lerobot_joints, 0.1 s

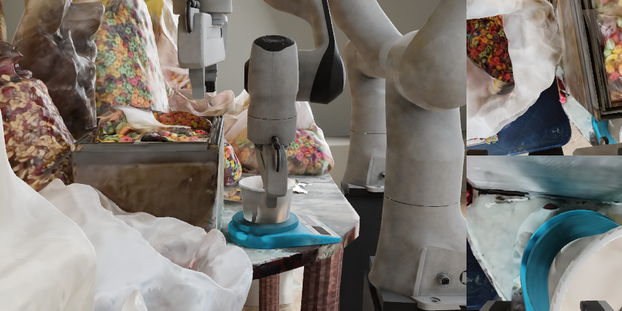R joints 19 30 44 -126 -38 137 126, 239 156 101, 2 -12 -99, 17 -98 12, 41. L joints 0 -37 0 -158 0 119 46, 332 310 312, -2 -1 -100, -1 -100 1, 78. Camera 184 1150 386, 12 -97 -21, -99 -12 0
{"right_j1.pos": 19.4, "right_j2.pos": 30.2, "right_j3.pos": 43.6, "right_j4.pos": -126.3, "right_j5.pos": -37.8, "right_j6.pos": 136.8, "right_j7.pos": 125.7, "right_grip.pos": 53, "left_j1.pos": 0.1, "left_j2.pos": -37.2, "left_j3.pos": 0.4, "left_j4.pos": -157.7, "left_j5.pos": -0.4, "left_j6.pos": 119.4, "left_j7.pos": 46.1, "left_grip.pos": 100}

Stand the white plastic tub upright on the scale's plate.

{"right_j1.pos": 16.1, "right_j2.pos": 26.6, "right_j3.pos": 48.2, "right_j4.pos": -126.2, "right_j5.pos": -33.7, "right_j6.pos": 133.2, "right_j7.pos": 122.8, "right_grip.pos": 55, "left_j1.pos": 0.1, "left_j2.pos": -37.2, "left_j3.pos": 0.4, "left_j4.pos": -157.7, "left_j5.pos": -0.4, "left_j6.pos": 119.4, "left_j7.pos": 46.1, "left_grip.pos": 100}
